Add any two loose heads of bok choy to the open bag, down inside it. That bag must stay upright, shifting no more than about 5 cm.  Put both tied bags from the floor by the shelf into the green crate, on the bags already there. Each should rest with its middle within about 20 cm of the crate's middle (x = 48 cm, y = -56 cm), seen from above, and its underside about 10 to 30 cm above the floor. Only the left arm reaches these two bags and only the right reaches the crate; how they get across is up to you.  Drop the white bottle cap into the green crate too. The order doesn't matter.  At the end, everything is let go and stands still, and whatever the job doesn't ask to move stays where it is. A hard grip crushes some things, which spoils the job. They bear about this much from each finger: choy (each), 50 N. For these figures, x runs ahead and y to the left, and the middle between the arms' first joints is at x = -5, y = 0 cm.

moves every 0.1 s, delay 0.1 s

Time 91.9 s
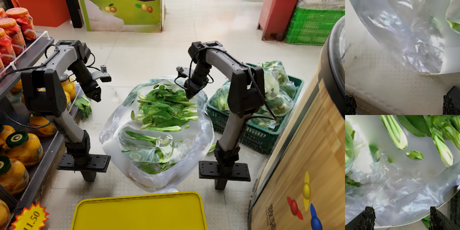C543 R522651445478596517562500579045 L414653443519598509553498416066

hold
hold
hold
hold
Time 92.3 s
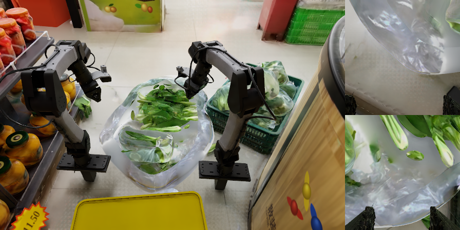C543 R522651445478596517561500579045 L414653443519598509553498416066

hold
hold
hold
hold
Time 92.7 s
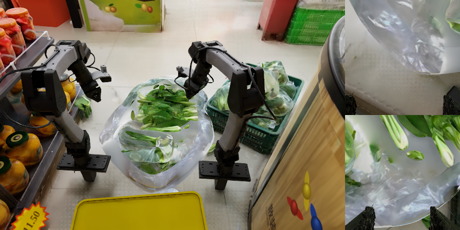C543 R522651445478596517561500579045 L414653443519598509553498416066

hold
hold
hold
hold
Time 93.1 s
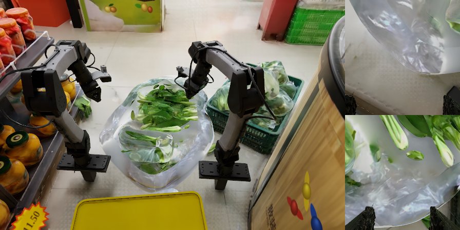C543 R522651445478596517561500579045 L414653443519598509553498416066

done
